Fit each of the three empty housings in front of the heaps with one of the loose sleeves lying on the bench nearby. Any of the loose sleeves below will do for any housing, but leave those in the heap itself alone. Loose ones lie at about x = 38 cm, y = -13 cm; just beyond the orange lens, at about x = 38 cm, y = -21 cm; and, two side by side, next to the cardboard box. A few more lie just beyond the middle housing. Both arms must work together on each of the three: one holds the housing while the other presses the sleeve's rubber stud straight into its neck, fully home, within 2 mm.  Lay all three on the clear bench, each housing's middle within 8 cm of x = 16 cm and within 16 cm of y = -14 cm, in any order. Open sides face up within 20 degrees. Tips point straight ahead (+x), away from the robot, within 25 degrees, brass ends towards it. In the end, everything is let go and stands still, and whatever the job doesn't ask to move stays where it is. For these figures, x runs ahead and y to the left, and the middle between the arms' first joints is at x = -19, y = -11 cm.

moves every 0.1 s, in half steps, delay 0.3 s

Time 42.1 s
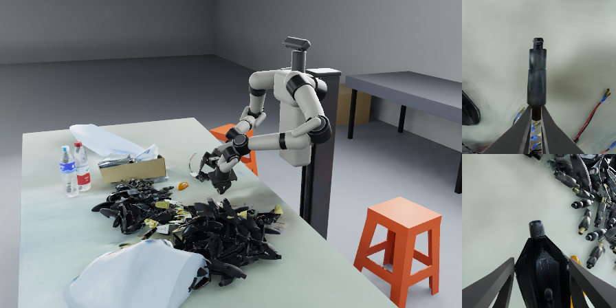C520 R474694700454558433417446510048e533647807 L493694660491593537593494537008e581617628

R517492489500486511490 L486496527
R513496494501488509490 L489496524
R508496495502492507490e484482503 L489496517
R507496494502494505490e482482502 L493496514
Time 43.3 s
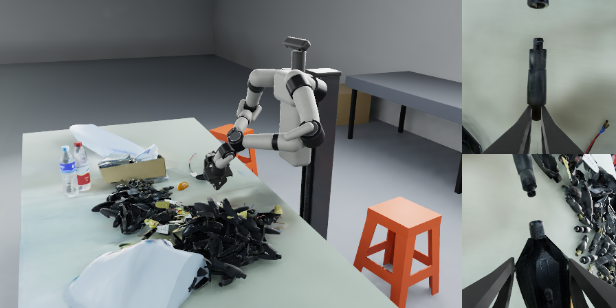C520 R478693698458554427425434494048e528640810 L489694669491592537593494537008e576621630

R505496493 L497496503
R504496495 L497496503
R502496494 L497498503
R501496496
R501498496
hold
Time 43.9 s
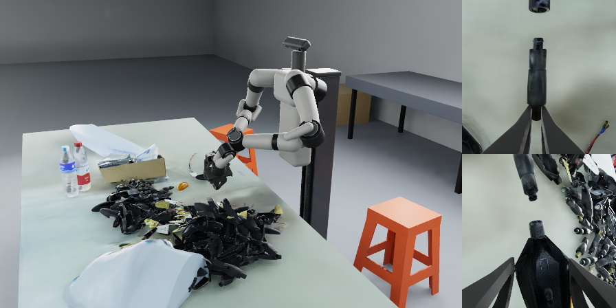C520 R478692698458554427426434493048e528640810 L489694669490592537593495537008e576622631

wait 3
L499500504498502499493
L495500507496502499493
L494498511496504499493
L495498509497504497493
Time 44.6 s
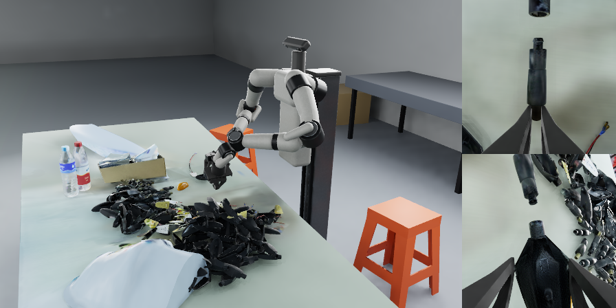C520 R478692697459554427426434493048e528640810 L489694669490593537593495537008e575622631

L497500507497502497493
L497500503
L498502506497502497493
L497502507
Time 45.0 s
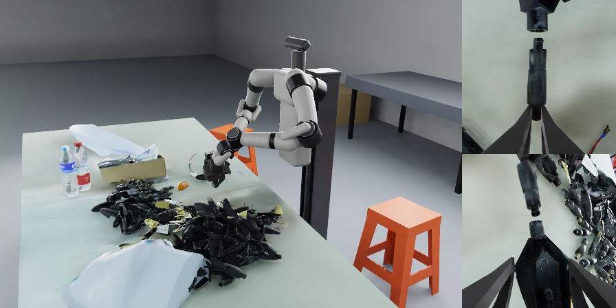C520 R478692697459554427426433493048e528640810 L487693672491593534594496534008e573622631

L498500506
hold
hold
hold
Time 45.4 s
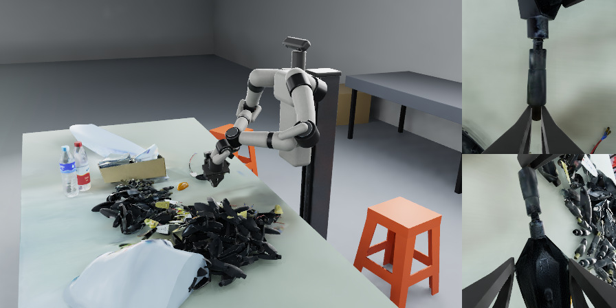C520 R478692697458554427426433493048e528640810 L486693674492594533594496534008e571622632

L503500499497498497493
L504500500495494496493
L500500504
L497500509
R501496498 L495500513
R502498494e491494497 L495500513
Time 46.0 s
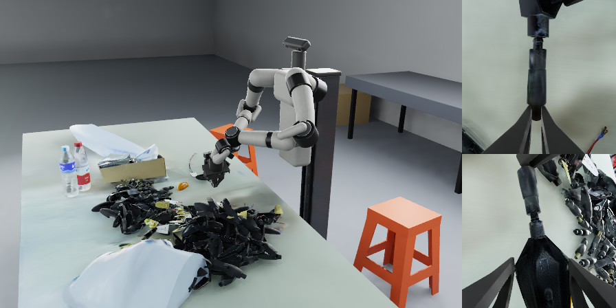C520 R478692697458554427426433493048e528640810 L487693673493595531593495536008e571622632

R503498493e489494496 L495500513
R503496491 L494500515
R506496489 L494498515
R509496486 L494498515
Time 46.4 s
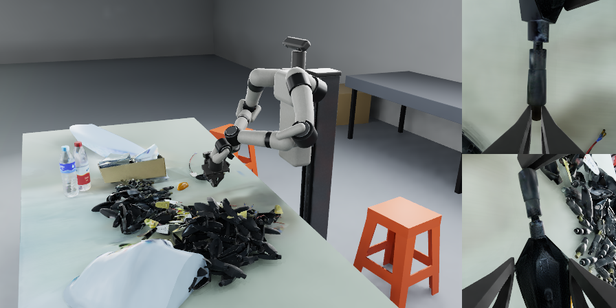C520 R478693698458554427426433493048e527640810 L486693675493595530593495537008e570623633

R509494488 L496498511
R506494489 L496498511
R508494490 L497498507
R508494490 L497498507
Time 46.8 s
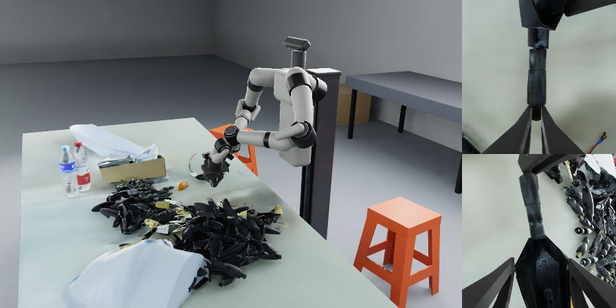C520 R478693697458555428426433493048e526640809 L486694675493595529593495538008e569623634

R507494492 L499498504
R506494496 L500498500
R505494498 L501498496
R504494501 L504500495
R500494504 L505500491
R498494506e490484505 L504498489
R497494503e490486503 L502498490
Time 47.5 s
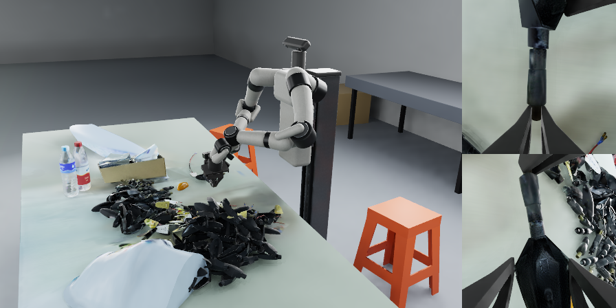C520 R478693697458555428426433493048e526639809 L486694675494595529593495537008e569623634

R495494502 L502500490
R497498503 L501500492
R497498503 L501500492
R496498505 L501502492
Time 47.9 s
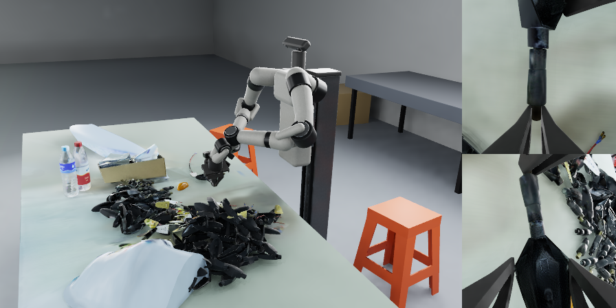C520 R478693698459554427426434493048e525638810 L486693676494595531593494536008e569623633

R495498502 L501502492
R496498500 L501502492
R496498500 L500502494
R497500503 L500502496
hold
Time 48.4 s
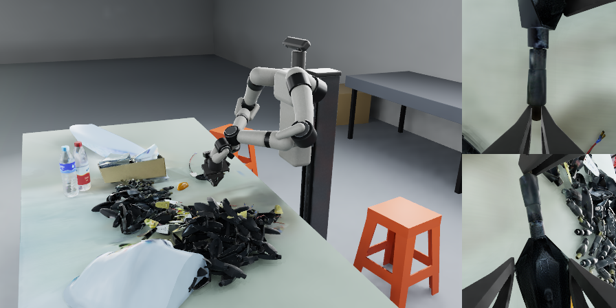C520 R479692697459554427425434493048e525638810 L486693675494595531593495536008e569622633

hold
R501500498500500500523 L500500500
R501500498500500500523 L499500504
R501500503502500501521
R502500507 L498498506
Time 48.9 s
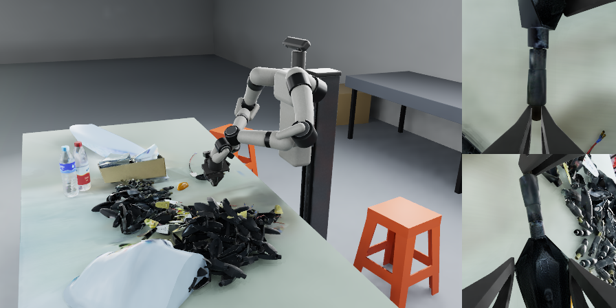C520 R478692697459554426426434493049e525638810 L486693675493595530593495536008e569622633

R504486518502504501500 L499498504
R506478530500506500500 L500498504
R505468544503512499500 L506500507503496499493
R499462555504518500500e496446535 L509502505505492498493
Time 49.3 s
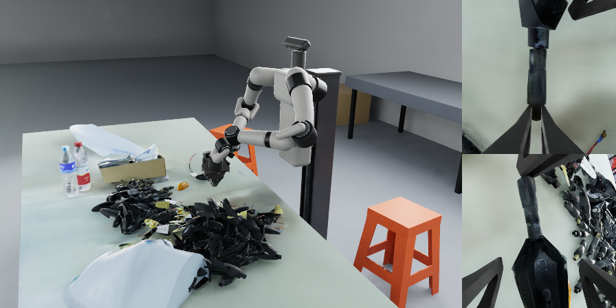C520 R478690697458553426426433494070e525637811 L486693675493595530593495536008e570622633

R497466548503516499500e492450527 L509504505505492498493
R498468551504514500500 L515502510508486496493
R495456554504516500500 L521502512511478493493
R497460548504516500500 L523504513511480493493
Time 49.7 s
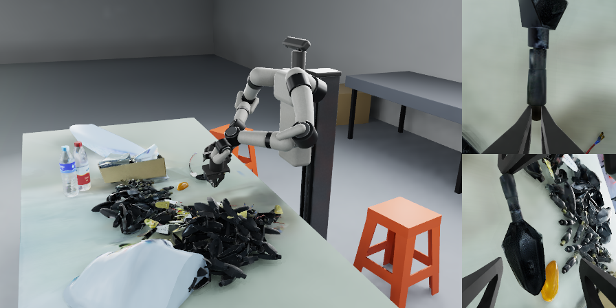C520 R479682706452552430425433501070e525628817 L487694675493595531591494540008e571624633

R483474539504520495460 L527508514513476494493
R477482528502522488460 L530508517515468493493
R460498500500522483469 L536510518517466489493
R450518475498522476490 L539512521517470489493
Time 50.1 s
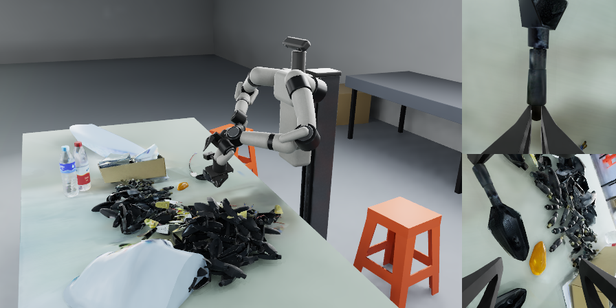C520 R478674713446553435425434509063e524620820 L490694677491593536585488552008e573627633

R460520475498516482500 L527508514511482493493
R467526473499514480500 L524508515511482493493
R455534471498518476500 L526506516514474492493
R459526474498516482500 L520504514512478496493
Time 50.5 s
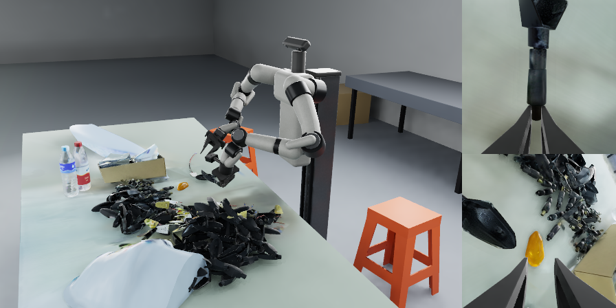C520 R471674712443559443420444522024e520622816 L496696679487590543571478567008e580634635

R465524468497516480500 L525510524515480495493e528528517
R457534467498520471500e497570433 L526508522515476493493e530532522
R461526473498516478500e503562441 L519504513511480493493
R470524465495514479500 L519506518513480494493
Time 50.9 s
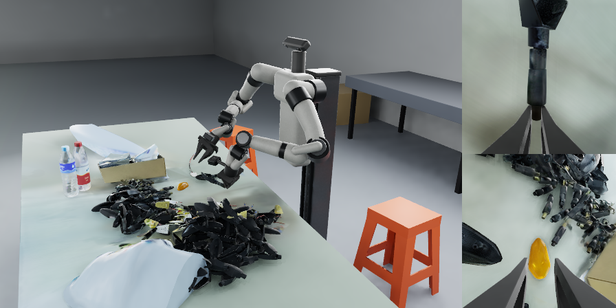C520 R463679707445565447416456532024e517632807 L500697680483587546558471576008e585640639

R464544470500518472500 L522506521515474495493
R463532478499516478500 L519506518512480496493
R468520465495514479500e499532429 L523508525515480495493e527528529
R458528463495518473500e494530412 L522504521515474493493e530532539
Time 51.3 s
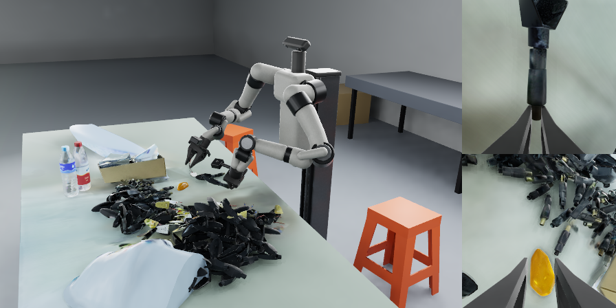C520 R454684701449572452415469543024e516642795 L504698682479584549544463582008e591647643

R466528472498516478500 L515504510510480495493
R471528468498514478500 L520506520515480495493
R463526467496516475500 L520504520515476495493
R467520475497514480500 L517504517512480496493
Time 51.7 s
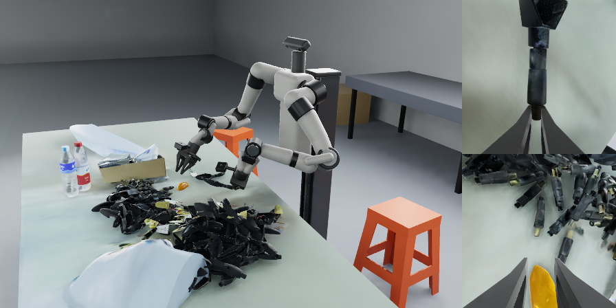C520 R445689694456578456418486556024e514647779 L509701684474581552526454585008e597655653

R480512473497508484500 L521504523515478495493e527528559
R484518481499508485500 L523504519517470494493e530530575
R490514492500506489500 L523510517517468494493
R500506494500502494500 L521512523517474494493
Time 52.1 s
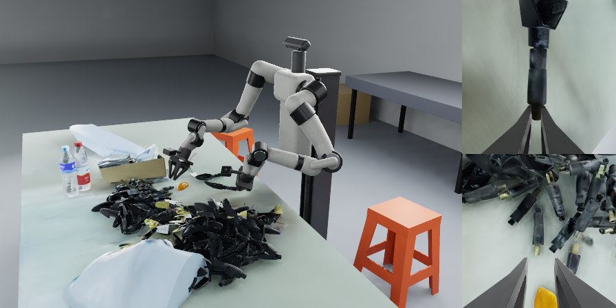C520 R438693690461582458422495563024e511646769 L512702686469578554513447584008e602661663

R504506501 L512506515512484496493
R504508506 L504508508507490498493
R504508506 L499510502504492500493
R504508508 L499510502504492500493e510496495
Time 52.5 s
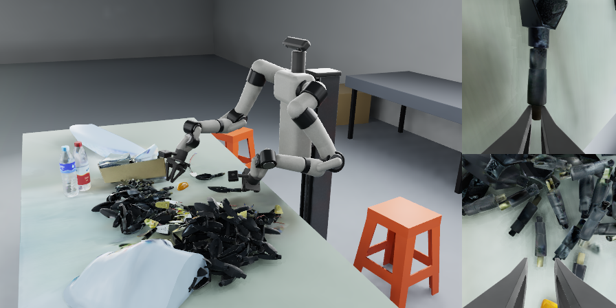C520 R436694687464583459424499565024e510645764 L517704689462575555494439579008e607666676

R503506503 L500512500503492499493e512494490
R501504503 L504510501
R501504503 L504512501503496497493
L500510504505496498493
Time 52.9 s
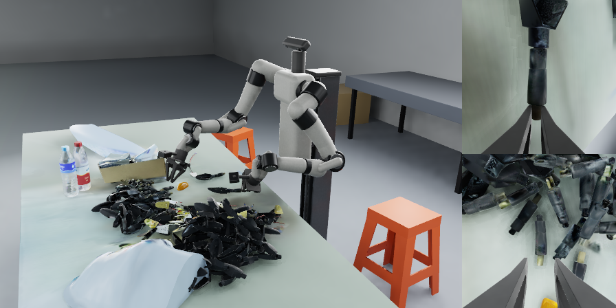C520 R436694687464584459424500565024e510645764 L516705689459573554490437577008e608666678

L499508502e507494488
L497502503502498501514e508494484
L501502503500500500510
L499500502502500501508
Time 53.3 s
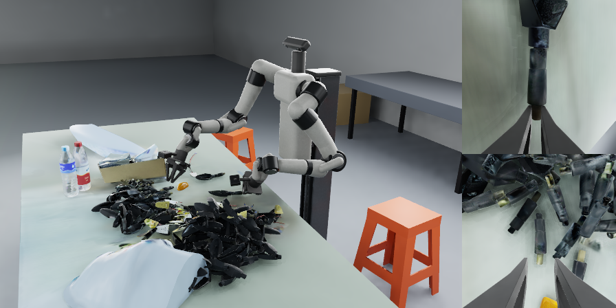C520 R437695688465584459424500565024e510645764 L516707689458573554487437576008e610665677

hold
hold
hold
hold
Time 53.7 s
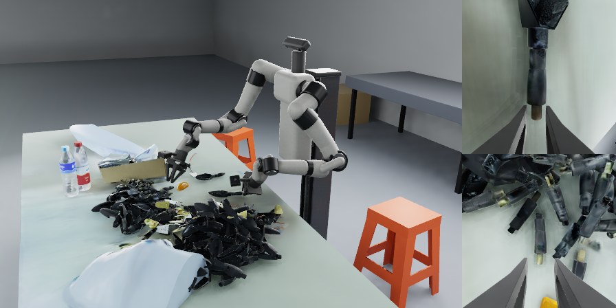C520 R437695688465584459424500565024e510645764 L517708689459574553486437576016e610665676

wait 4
L501494496499502502500
L503488493499504504500
L497464480498512510500
L487442467497516514500e497470422
L462434454488522515540
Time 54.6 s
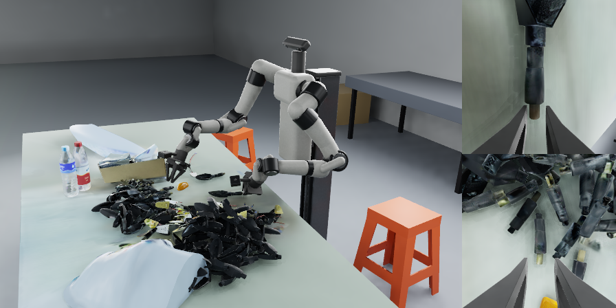C520 R437695688465584459424500565024e510645764 L517708690459573555487436576016e610664674

L446442446480524514540
L437458445477520511532
L442478444476516506513e443436406
L448484451476514506505e450428411
